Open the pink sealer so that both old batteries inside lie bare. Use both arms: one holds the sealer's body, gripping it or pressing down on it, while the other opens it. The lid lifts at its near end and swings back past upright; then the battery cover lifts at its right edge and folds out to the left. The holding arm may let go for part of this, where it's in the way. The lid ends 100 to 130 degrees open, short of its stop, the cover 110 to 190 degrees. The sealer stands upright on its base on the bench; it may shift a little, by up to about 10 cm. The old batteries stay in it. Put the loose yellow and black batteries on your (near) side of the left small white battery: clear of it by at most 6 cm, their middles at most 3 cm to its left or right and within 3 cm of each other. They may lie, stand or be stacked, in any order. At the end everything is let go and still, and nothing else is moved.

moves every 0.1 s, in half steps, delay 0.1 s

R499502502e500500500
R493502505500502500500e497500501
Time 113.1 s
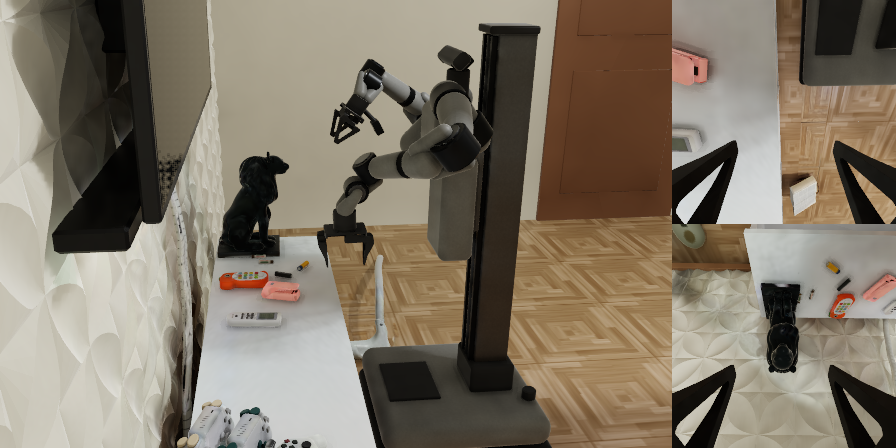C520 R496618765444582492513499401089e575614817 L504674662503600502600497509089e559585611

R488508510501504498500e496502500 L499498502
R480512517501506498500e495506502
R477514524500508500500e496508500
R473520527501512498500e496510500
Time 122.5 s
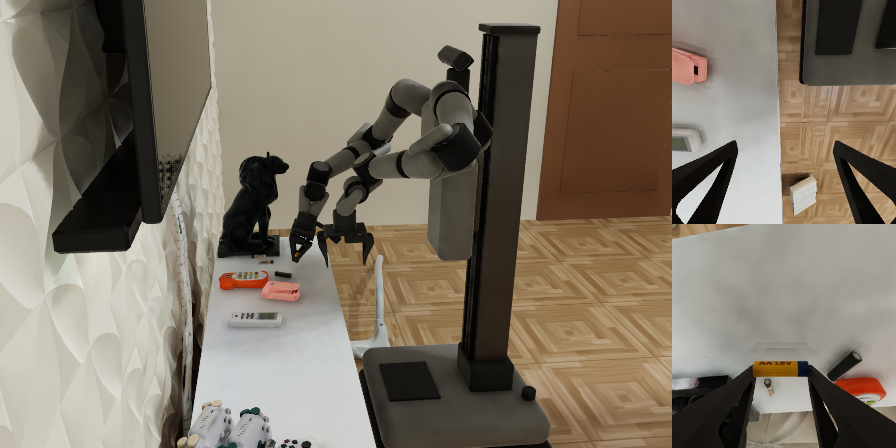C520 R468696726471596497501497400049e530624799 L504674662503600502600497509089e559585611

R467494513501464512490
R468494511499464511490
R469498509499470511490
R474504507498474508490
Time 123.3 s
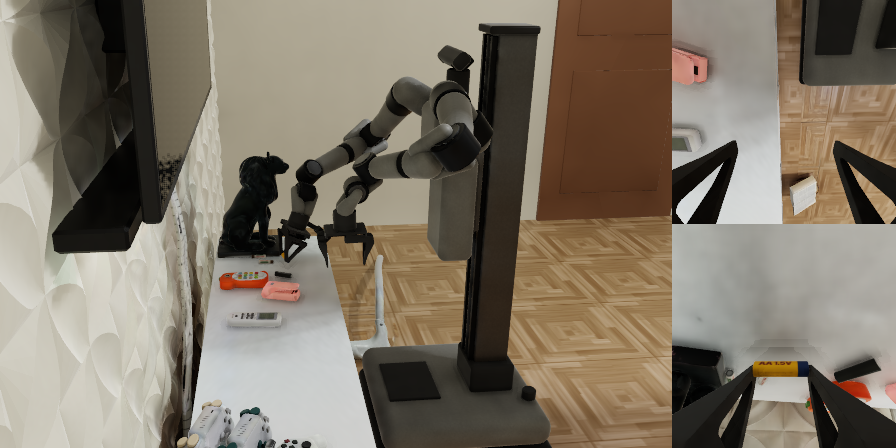C520 R460698730464592486535499406049e528622798 L504674662503600502600497509089e559585611

R496510498
R497510496
R497508496
R497508496
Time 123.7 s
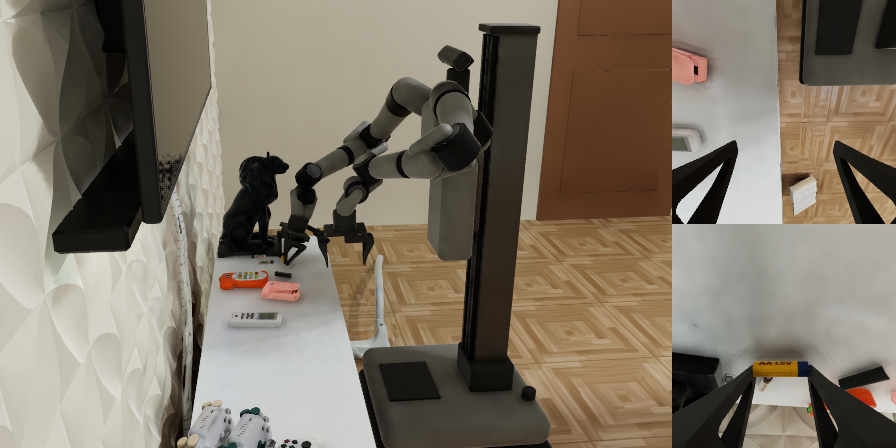C520 R460701731464592486535500406049e528623798 L504674662503600502600497509089e559585611

R496506498
R497502496
hold
hold
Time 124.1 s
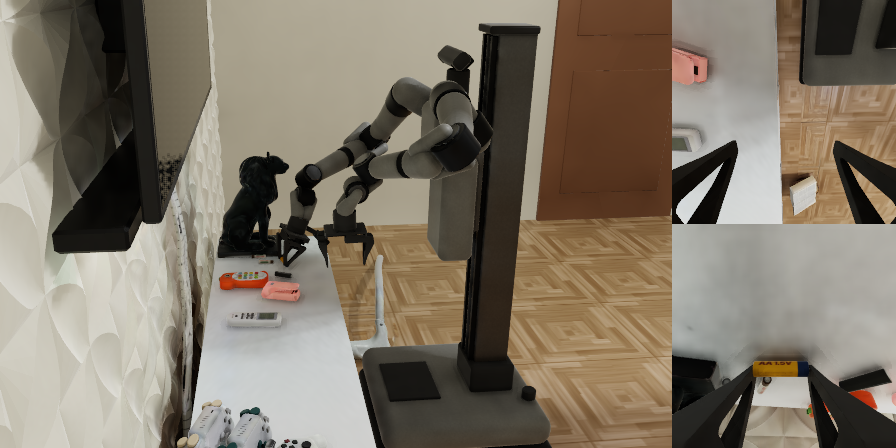C520 R459701730464592486535499406049e528624797 L504674662503600502600497509089e559585611

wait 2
R500500500500498500517
R500500500500500500517
R500500500500500500512
hold
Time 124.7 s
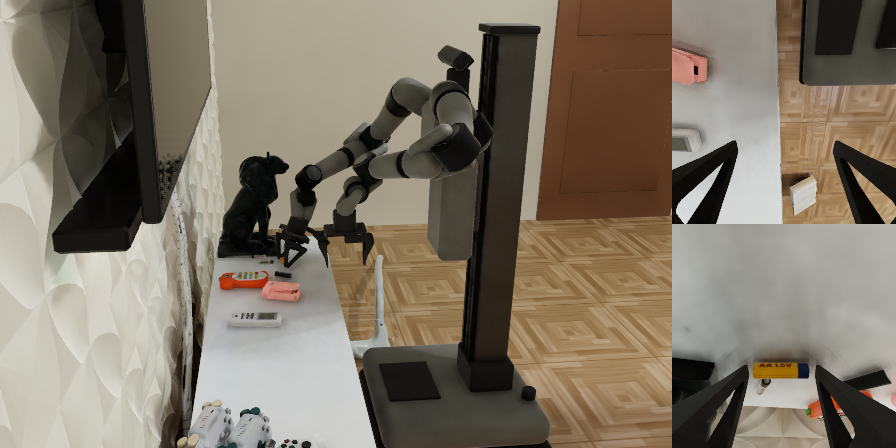C520 R459702730464592486535499406064e528624797 L504674662503600502600497509089e559585611

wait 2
R498478499
R498462499
R500448491501492503500
R499448488505486504500
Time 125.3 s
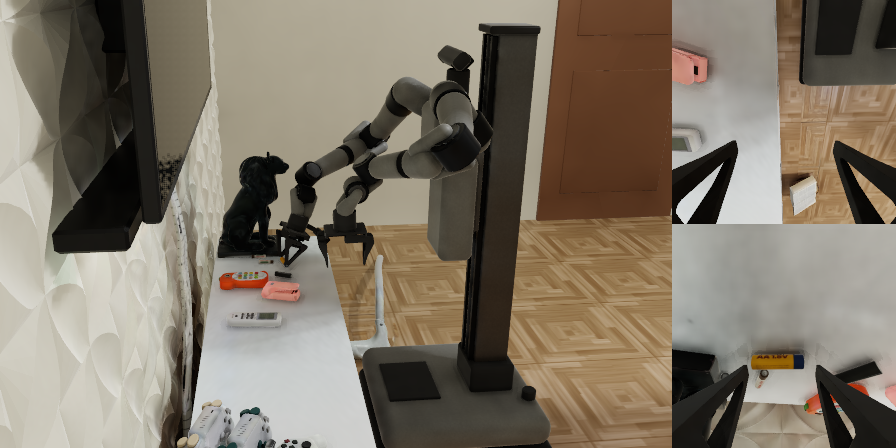C520 R459697729464592485537499407064e527622798 L504674662503600502600497509089e559585611

R507470477504474502500
R509486469503466499500
R511496463503462499505
R510500465503464499505
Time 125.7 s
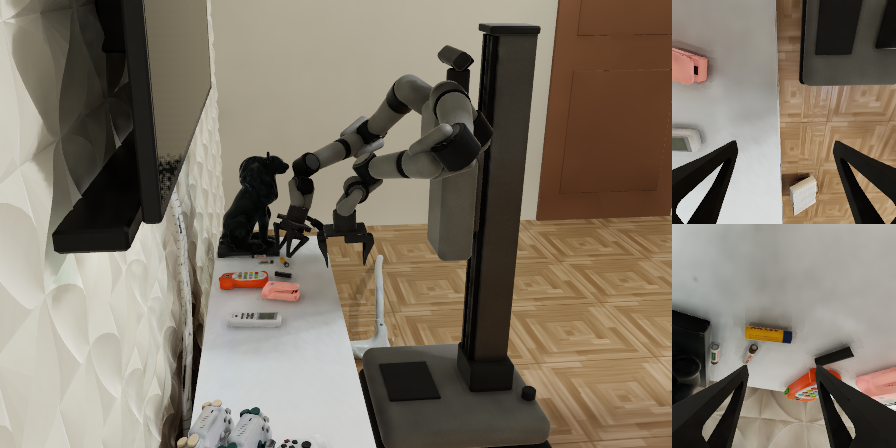C520 R461693724468592479556501417066e524619796 L504674662503600502600497509089e559585611

R504496469500464500505
R503496470498464499500
R504496473500464500500
R502496477500464500500
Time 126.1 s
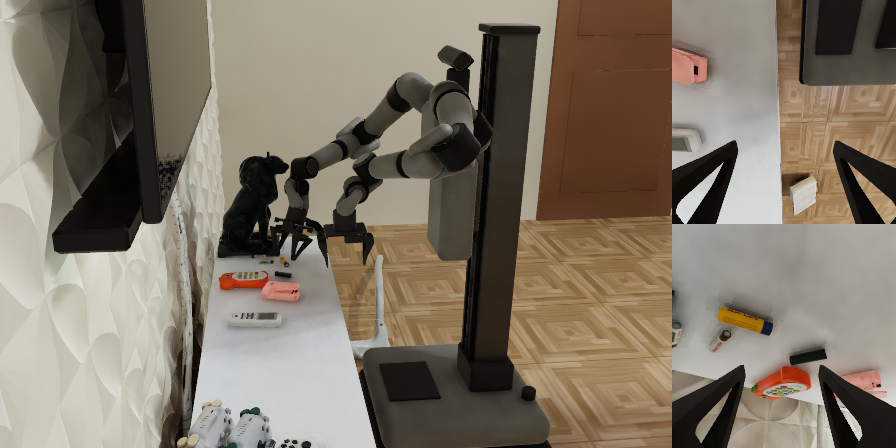C520 R462692719474592472575501434071e521617792 L504674662503600502600497509089e559585611

R502496483498478499500e480462486
R495494487497482501500e480456486
R495492487499478502500
R492492485499478502500
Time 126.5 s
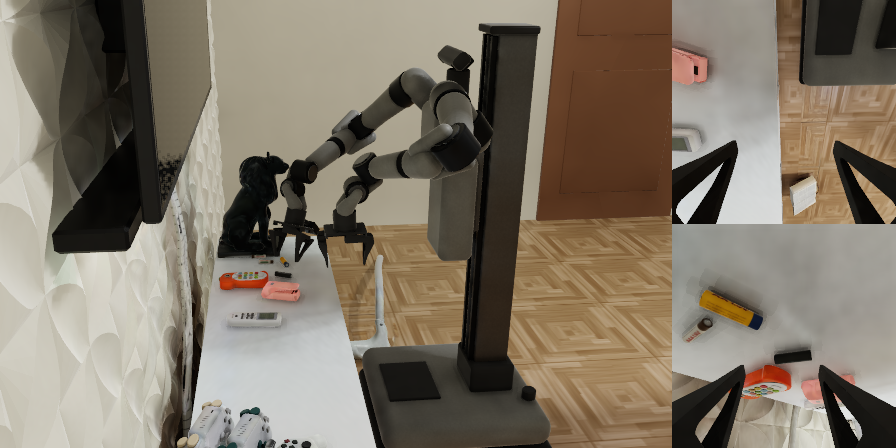C520 R462692716480592467585500448071e517612789 L504674662503600502600497509089e559585611

R499496488497486501500
R500498491497486501505e487464485
R500498491500482500505e482452478
R494492490499480502500
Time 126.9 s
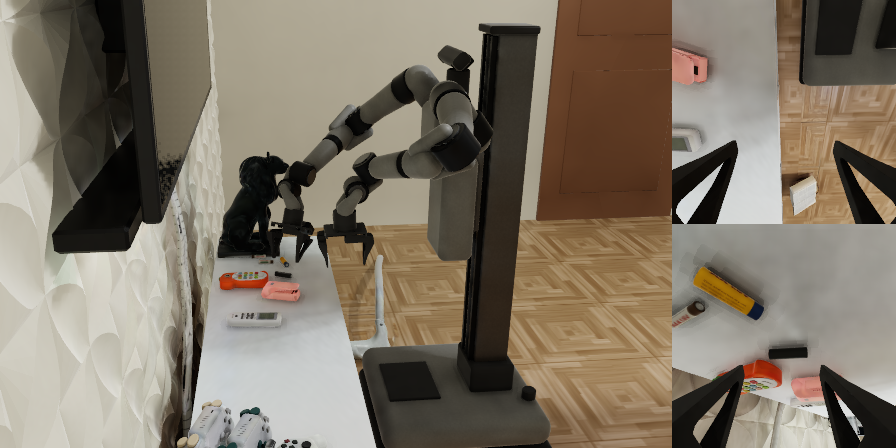C520 R462693714483592464590499457074e515608787 L504674662503600502600497509089e559585611

R493486483496482503500
R497494492499492502500
hold
hold
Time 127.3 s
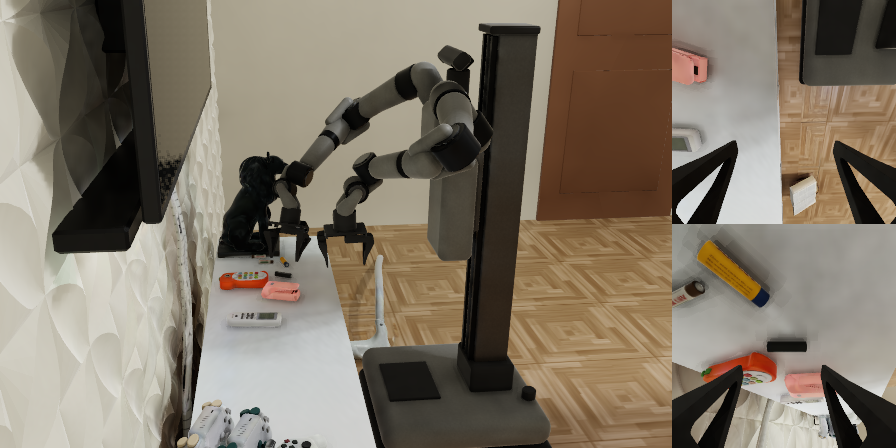C520 R461691712486591461594500465075e513602783 L504674662503600502600497509089e559585611

hold
R502508496
R501516494
R499528488
R500532487500498500500e487496467
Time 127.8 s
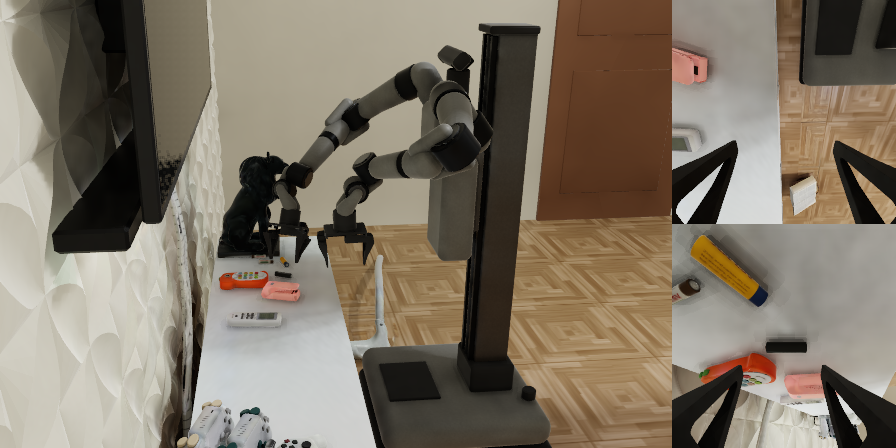C520 R461693711486591461594499465075e512603782 L504674662503600502600497509089e559585611

R500528487e486490464
R492508489
R486498487
R494508490
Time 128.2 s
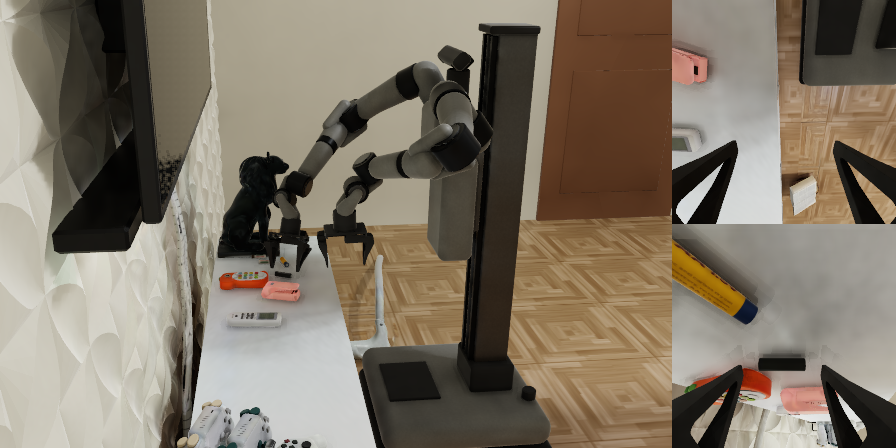C520 R462698710487591462594499466075e510602776 L504674662503600502600497509089e559585611

R495512493e493488474
R496512494e492482471
R494506495
R486500487
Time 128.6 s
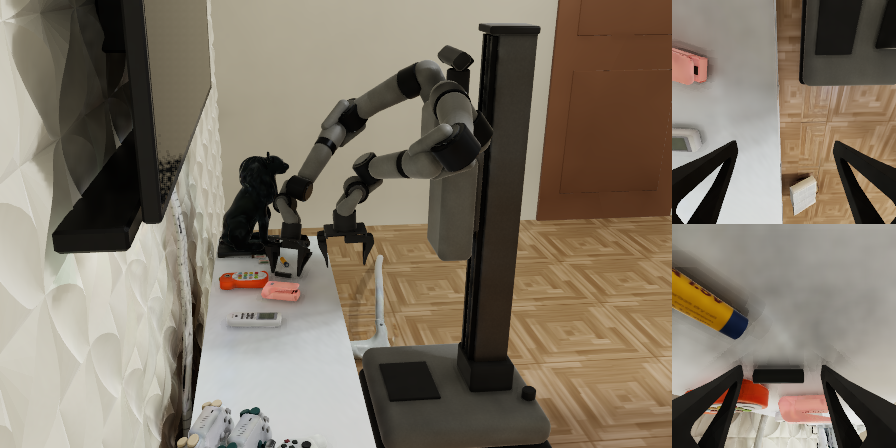C520 R462701709487591462594499466075e509601773 L504674662503600502600497509089e559585611

R495506491
R495504496500500500466e495490482
R497502496500500500466e496488485
R496498498499500502480
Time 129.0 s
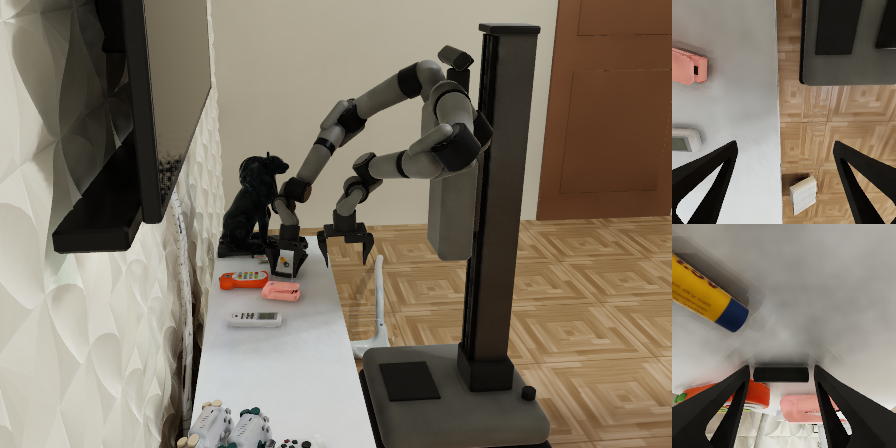C520 R460702708486591462594500466049e509601771 L504674662503600502600497509089e559585611

R502498496498500499493
R501498498498500499493
R501500498500500500493
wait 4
R500480500500506500490
R500460500500512500490
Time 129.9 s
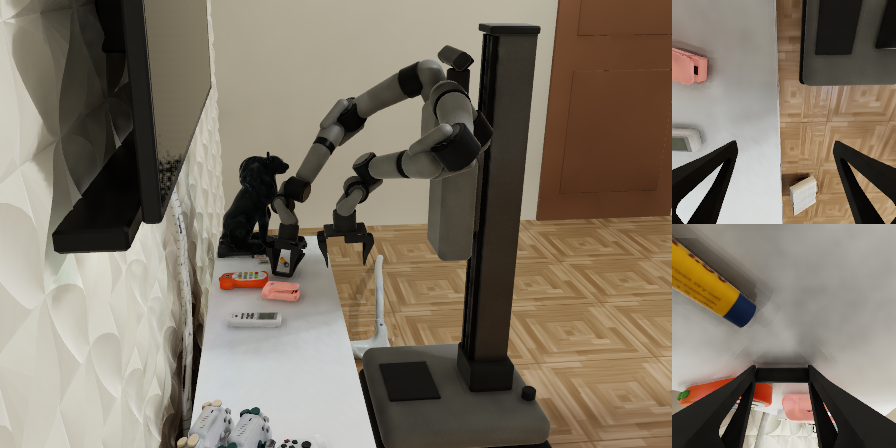C520 R461701707487591461594499465049e509599771 L504674662503600502600497509089e559585611

R499460515499522502490
R493468532501532503490
R500488549502538501490e516476539
R505496549502538501490e518482540
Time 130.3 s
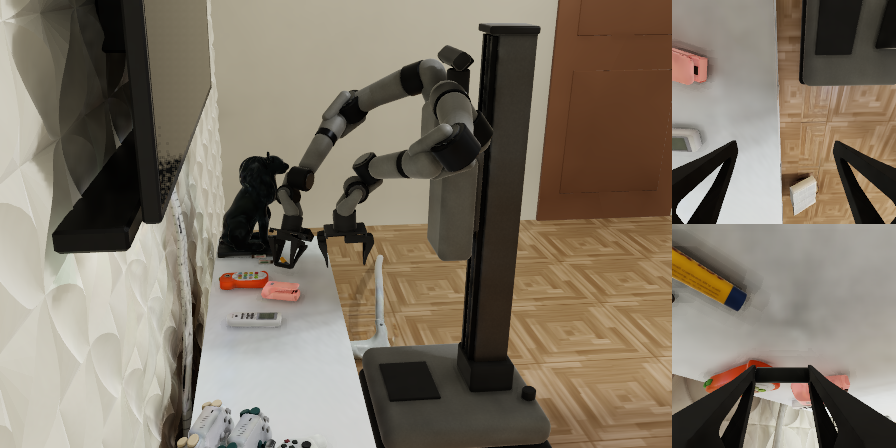C520 R461695711479591464584499446049e511595777 L504674662503600502600497509089e559585611

R504500551502538501490
R507502550502538501490
R505500549502540501490
R507500546500540500490
